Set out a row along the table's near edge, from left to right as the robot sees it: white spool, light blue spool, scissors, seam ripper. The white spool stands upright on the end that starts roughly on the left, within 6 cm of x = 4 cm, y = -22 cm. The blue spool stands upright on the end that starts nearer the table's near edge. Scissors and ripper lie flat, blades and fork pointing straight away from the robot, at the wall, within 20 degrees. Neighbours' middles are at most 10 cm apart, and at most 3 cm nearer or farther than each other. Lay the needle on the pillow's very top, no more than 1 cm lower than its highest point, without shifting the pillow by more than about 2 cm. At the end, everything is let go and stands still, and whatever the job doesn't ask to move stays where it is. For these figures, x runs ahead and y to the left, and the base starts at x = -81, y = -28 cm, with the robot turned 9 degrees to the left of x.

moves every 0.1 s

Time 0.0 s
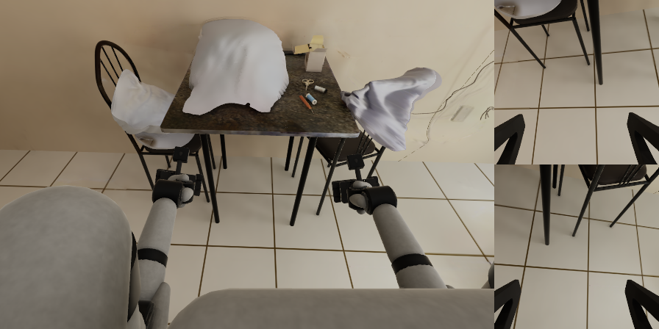C545 R587659381513568572598481499089e575603265 L447654386489566574598519498089e456602268

R499495499499498500500 L499493498502500500500 B500500501
R496494495497496500500 L496484498504500500500
R493483492495492500487 L493469493507500500500
R489478488493489500487 L487457490510499501500
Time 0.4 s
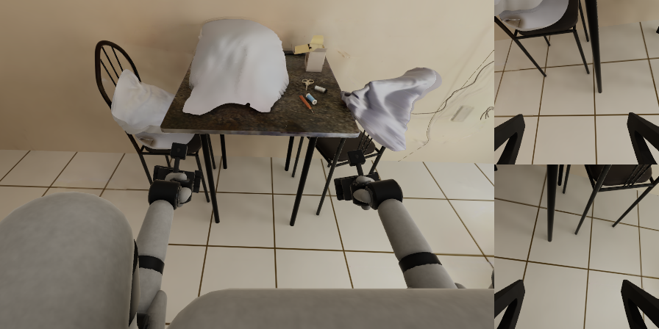C545 R586653380509571570598481507079e579601264 L446645385490559580598518499089e455604263

R489471487493487499482 L485452487511499501500
R489472485492486499489 L487454484511500500500
R489470487492486499484 L487452484511500500500
R490467488493486498490 L488451485511500500500e500505477
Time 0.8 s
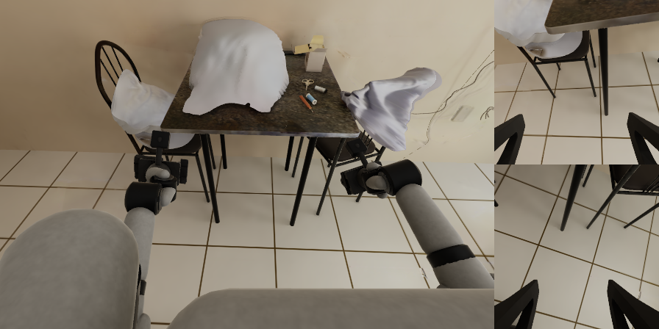C545 R581641375497578563594481527056e590596263 L441625379489545589598518503089e452606253

R490467488493486498483 L489450486512500500500e502504480
R490469487492486499489 L489451486512500500500
R491470488492487499485 L491453487511501500500
R492470488493487498491 L492452488512501500500
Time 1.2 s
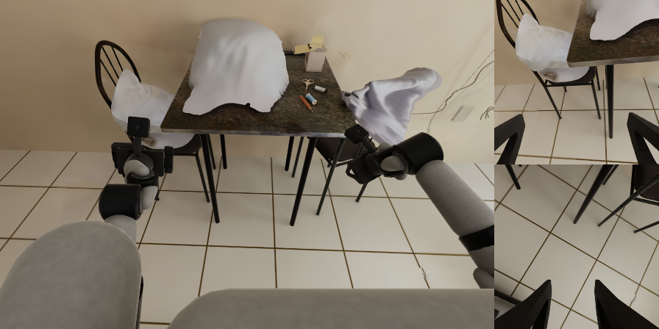C545 R577627371487583554587483546034e600587266 L436605374488530595598517507089e453607246

R493479490494491499491 L494464491509500500500
R497487493495494499500 L497477494505500500500
R497497494497497500500 L500489497
R498501495 L500494499
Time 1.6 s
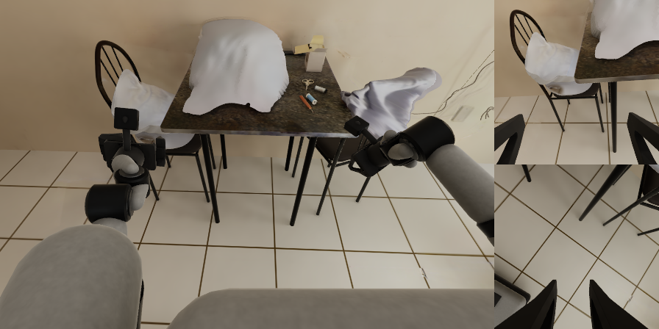C545 R576622369485585550583484553027e605581268 L434597372488524596598518508089e453607244

R499503496 L501498500
R499503496 L501498500
R499504496 L501498500
R499503496 L500498500
R500503497 L501498500
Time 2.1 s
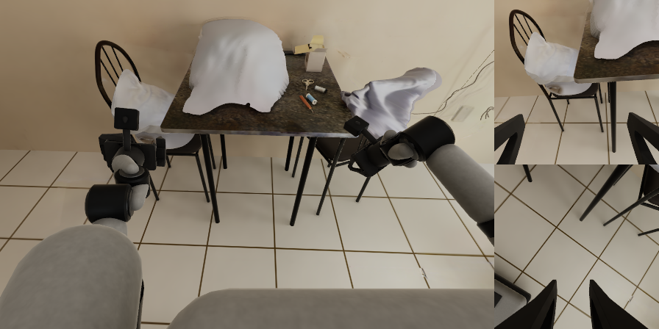C545 R575622369485585550583484553027e605580268 L434597372488524596598517507089e453607244

R499502498 L500498500
L500498500
hold
R498500499499499500500e501497501
R492500499499496500500e504492504
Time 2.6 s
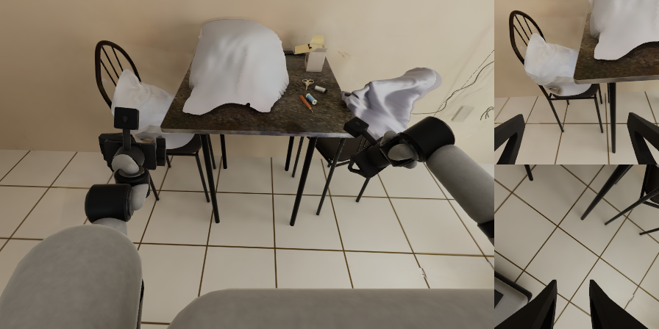C545 R574623368483586548583486554027e605579268 L435597372489523597598517507089e453607244

R484500498498493500500e507483508
R482496498498491499500e511474512
R485495496497490498500e513465514
R490496491496491498500e514458513
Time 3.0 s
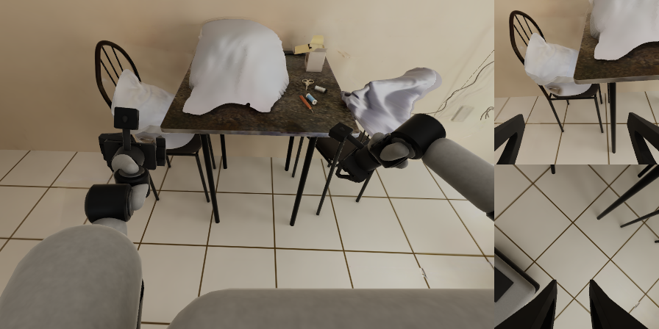C545 R565624363476589539574491566027e609569272 L435597372489523597598517507089e453607244

R499497485494493498500e515452510
R510497481493497497500e514447506
R523496478493501496500e513444501
R535494475493506496500e511442495
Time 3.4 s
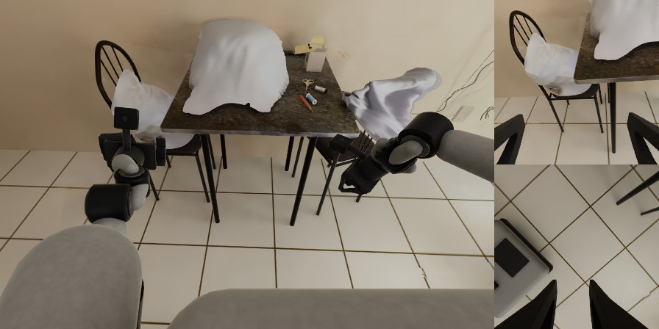C545 R566626351476594525571500570027e615549273 L435597372489523597598517507089e453607244

R546491474493511495500e509442489
R554488475495515495500e506445484
R557485476497518495500e504449479
R559483476498521495500e502454476
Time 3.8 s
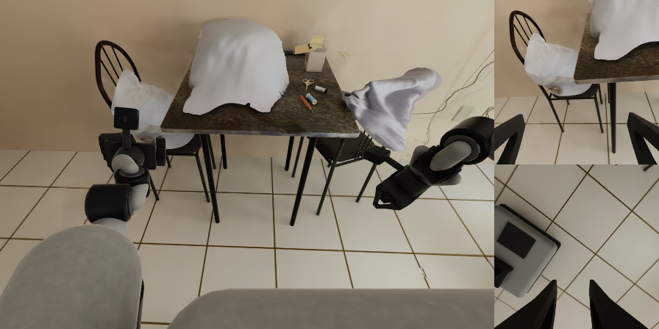C545 R585624337485597518585503553027e617529266 L435597372489523597598517507089e453607244

R556482477499522496500e500461474
R550481481501521497500e499467475
R543484483502518497500e498474477
R533487488502513497500e498482482
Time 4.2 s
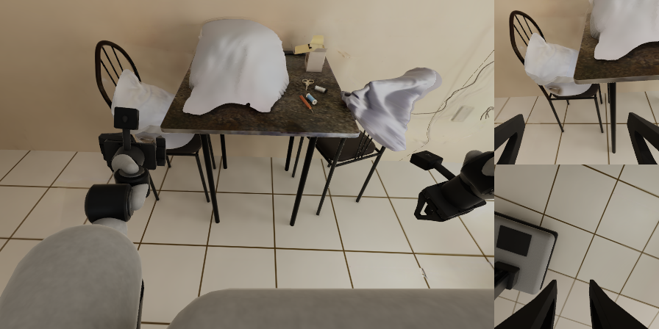C545 R602620327493598519596501529027e617517257 L435597372489523597598517507089e453607244

R521490495502508498500e499490490
R510494501502504499500e499495496
R504498503
R503498503
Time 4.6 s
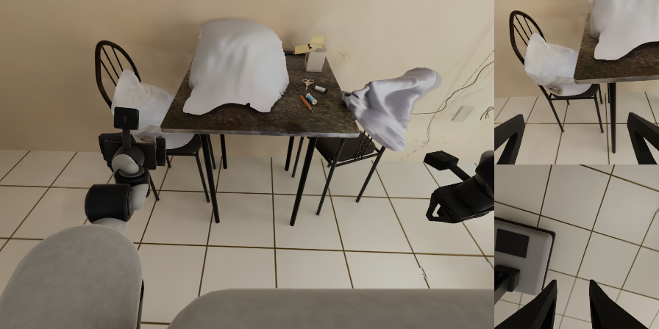C545 R606618325495598520597501524027e616515255 L435597372489523597598517507089e453607244

R502498504
R502498504
R502499503
R501499503
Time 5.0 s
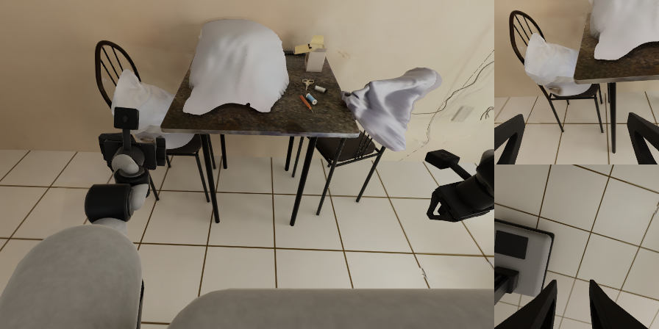C545 R606618326495598521597500523027e616515255 L435597372489523597598517507089e453607244

hold
hold
B505501501
B510501501
B515502501
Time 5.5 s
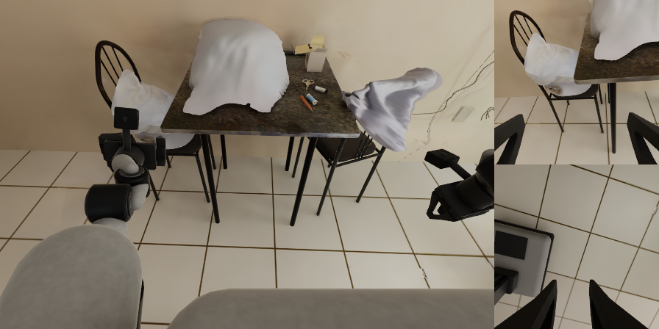C545 R606618327495598521597500523027e616515256 L434597373489523597598517507089e453607245

B518503501
B519503501
B519503501
B519503501
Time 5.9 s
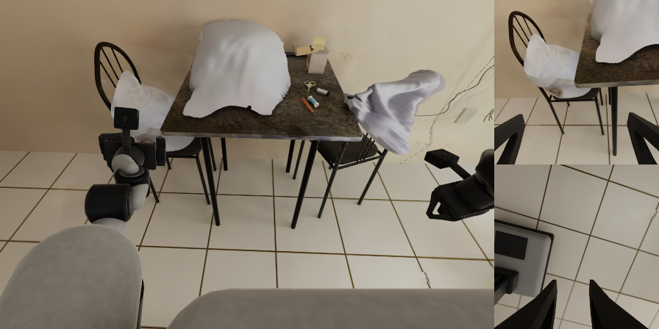C546 R602619325495598521597500523027e612516254 L430598370488523597598517508089e449608243

B519503502
B519503502
B519503501
B519503501
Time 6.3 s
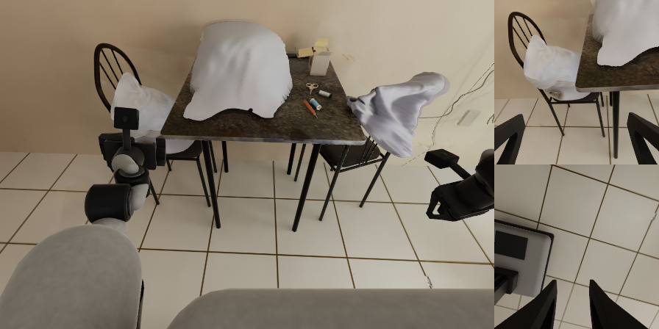C546 R608619326495598521597500524027e618516255 L436598371488523597598517508089e455608243

B519503501
B519504501
B519504502
B519504502
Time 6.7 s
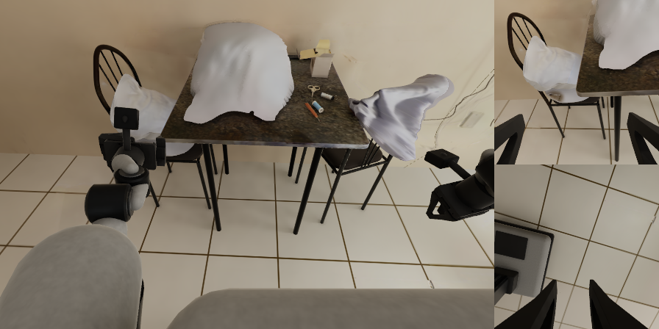C545 R604617327495598521597500524027e615514256 L432596372488523596598517508089e451606244

B519503502
B519503501
B519503501
B520503501
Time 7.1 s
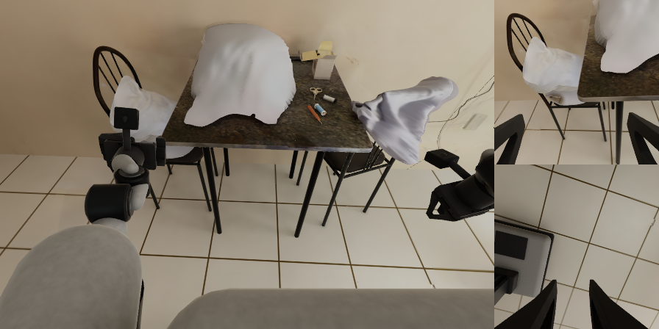C546 R603622327495598521597500524027e613519256 L431601373488523597598517508089e449611245

B520503502
B520503502
B519503501
B519503501
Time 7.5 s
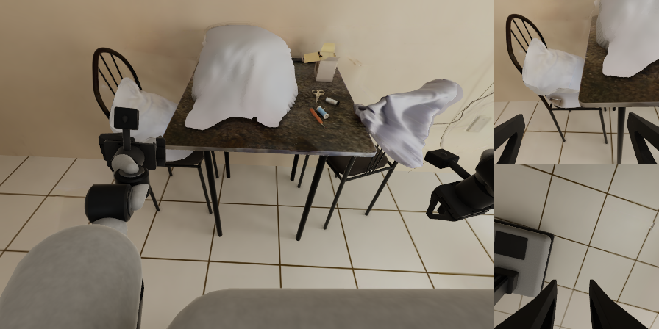C546 R605622332495598521597500524027e616519261 L433601376487523596598517509089e452611248

B519503501
B519503501
B519503502
B519503502
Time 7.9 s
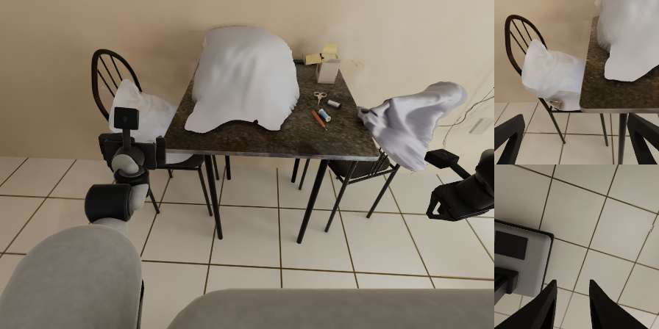C545 R600617330495598521597500525027e611514259 L428596374487523596598517509089e448606246

B519503502
B519503501
B519504501
B519504501
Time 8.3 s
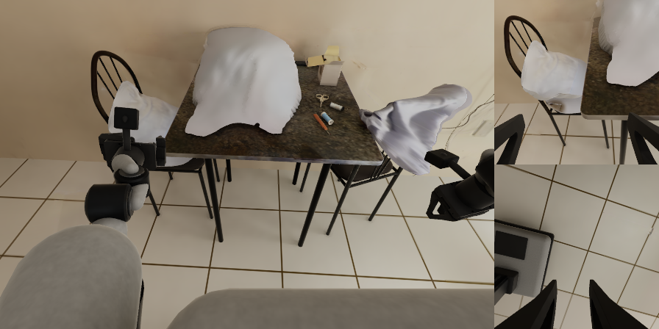C546 R605617328495598521597500525027e616514257 L433596372487523596598517509089e453606244

B519504501
B519503501
B519503502
B519503502
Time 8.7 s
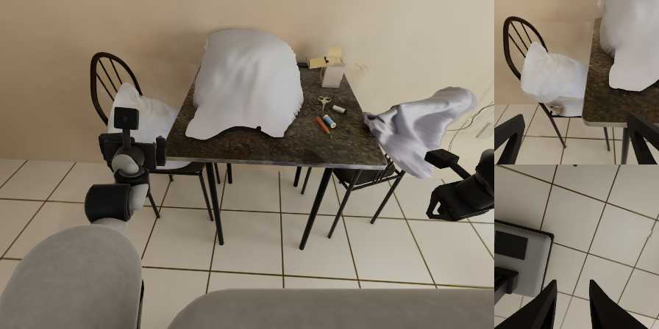C545 R606616327495598521597500523027e616513256 L434595373488523597598517508089e453605245

B520503502
B520503501
B520503501
B519503501
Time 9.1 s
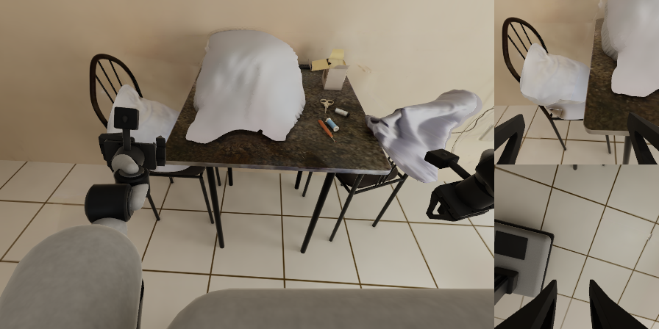C546 R606620326495598521597500525027e617517255 L433599369487523596598517509089e453609242

B519503501
B519503501
B519503502
B519503502
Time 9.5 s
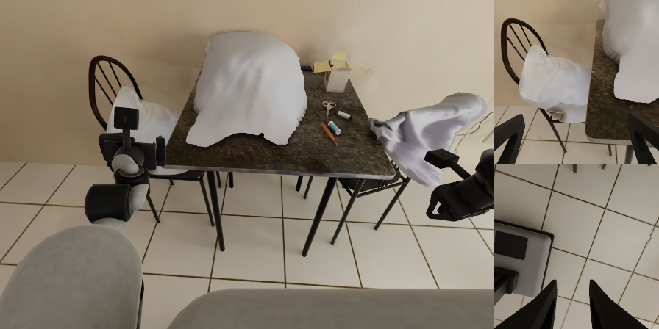C545 R606614328495598521597500524027e616511257 L434593373488523596598517508089e453603245

B519503502
B519503501
B519503501
B519503501
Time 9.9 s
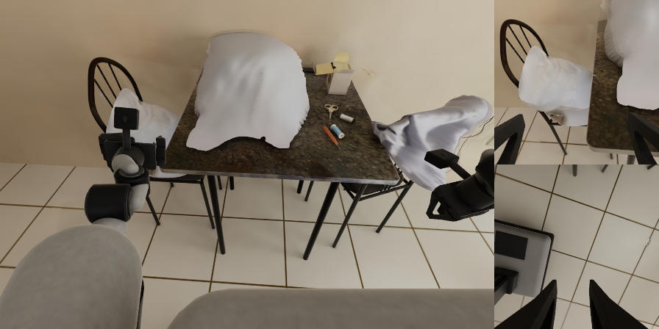C546 R606619325495598521597500525027e617517254 L433598369487523596598517509089e453608241

B519503501
B519504502
B519504502
B519504502
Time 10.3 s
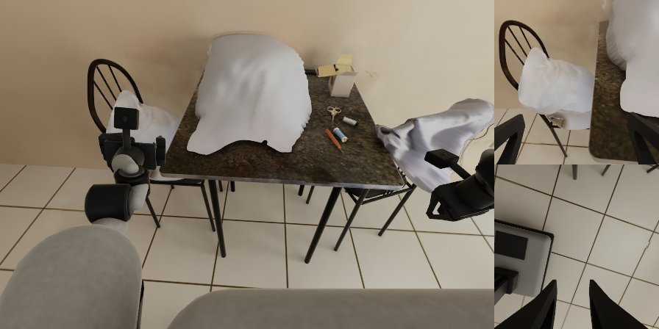C545 R605616330495598521597500523027e615514259 L433595376489523597598517507089e452605248

B519503501
B520503501
B520503501
B520503501
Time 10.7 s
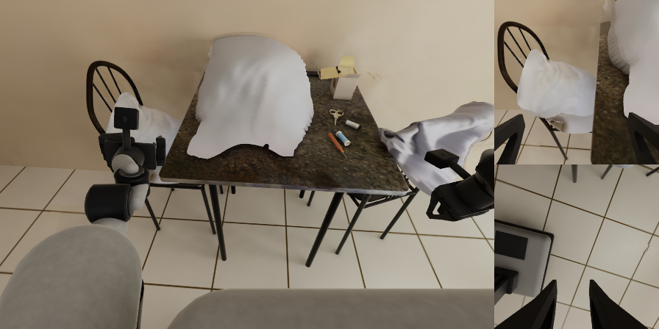C546 R604618327495598521597500524027e615516257 L432597372488523596598517509089e451607244

B519503502
B519503502
B519503501
B519503501
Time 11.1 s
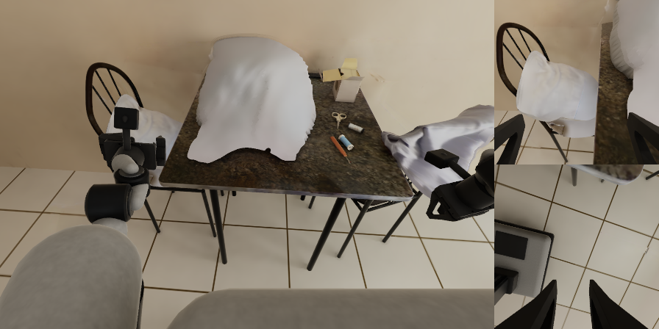C546 R604620329495598521597500525027e616517258 L432599372487523596598517509089e452609244

B519503502
B519503502
B519503501
B519503501
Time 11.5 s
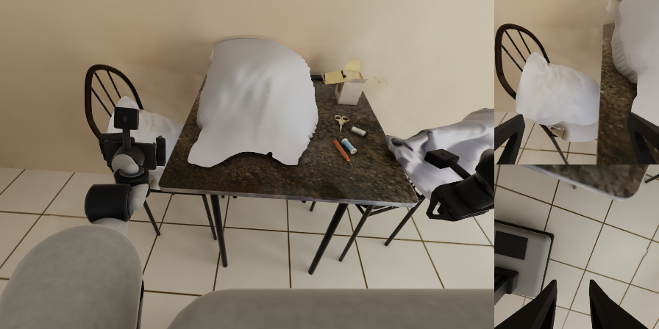C546 R606620327495598521597500524027e616517256 L434599372488523596598517508089e453609244

B519503501
B519503501
B519503502
B519503502
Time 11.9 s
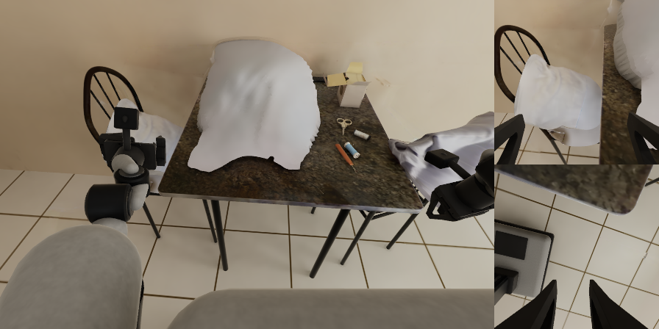C546 R605619327495598521597500524027e616516256 L433598372488523596598517508089e452608244

B519503501
B519503501
B519503501
B520504501
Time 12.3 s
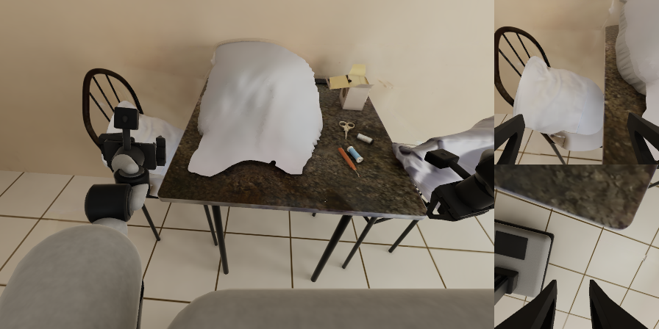C546 R602617328495598521597500524027e613515257 L430596372488523596598517508089e449606244

B520504502
B520504502
B519503501
B519503501
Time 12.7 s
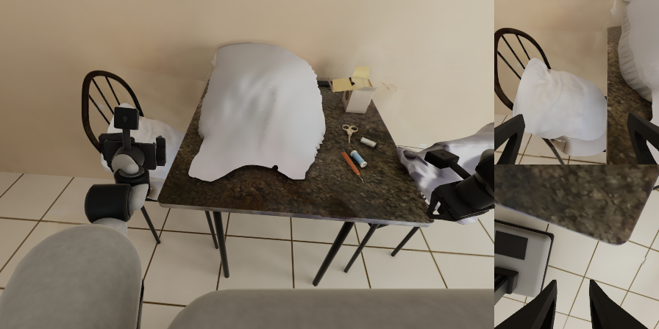C545 R607622328495598521597500524027e618519257 L435601373488523596598517508089e454611245

B519503501
B519503501
B519503502
B519503502
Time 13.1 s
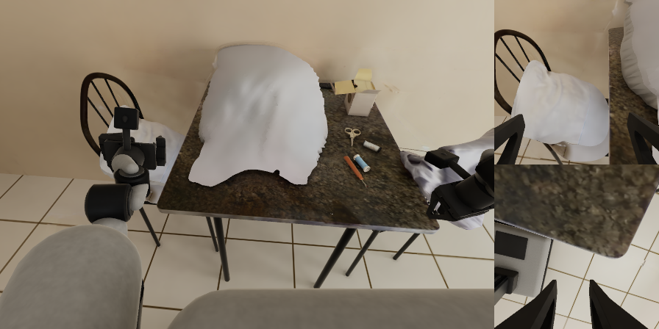C545 R607618329495598521597500525027e619516258 L435598371487523596598517509089e455608244

B519503502
B519503501
B519503501
B519503501
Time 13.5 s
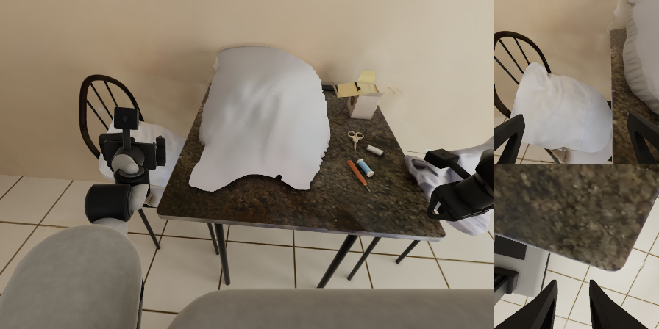C545 R607620326495598521597500524027e618517255 L435599371488523596598517508089e454609243

B519503501
B520503501
B520503501
B520503502
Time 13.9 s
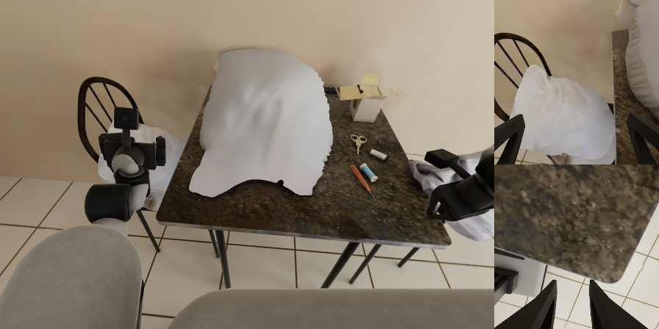C546 R605620327495598521597500524027e616518256 L433600371488523596598517508089e452610244

B519503502
B519503502
B519503501
B519503501
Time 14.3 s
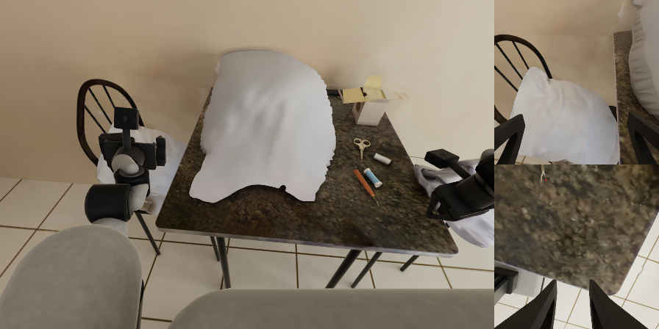C545 R607617327495598521597500524027e617515256 L435597373488523597598517508089e454606245

B519503501
B519503501
B519503501
B519504502
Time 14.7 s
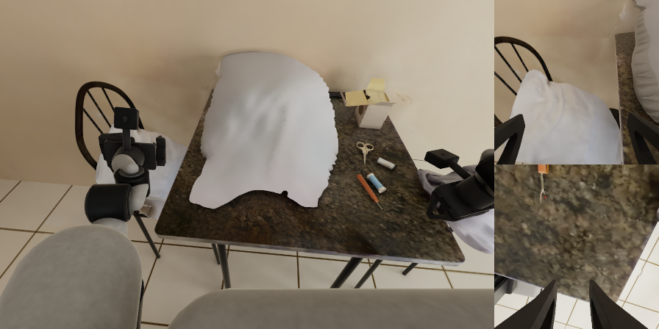C545 R606615329495598521597500525027e617512258 L433594373487523596598517509089e453604245

B519504502
B519503501
B519503501
B519503501
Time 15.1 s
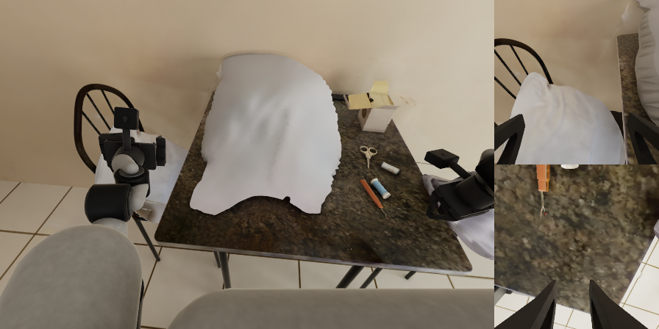C546 R606622327495598521597500524027e616519256 L433601372488523596598517508089e453611244

B519503501
B520503502
B520503502
B520503502
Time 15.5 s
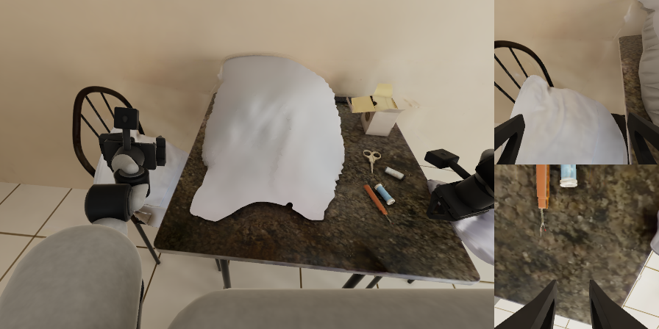C546 R606619329495598521597500524027e617516258 L434598373488523596598517508089e454608245

B519503501
B519503501
B519503501
B519503501
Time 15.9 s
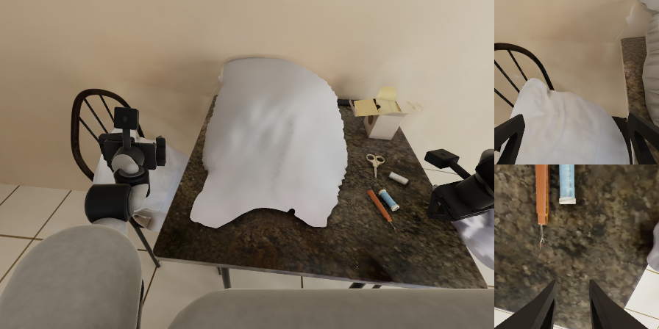C546 R606619324495598521597500524027e616517253 L434599369488523597598517508089e453609242

B519503502
B519503502
B519503501
B519503501
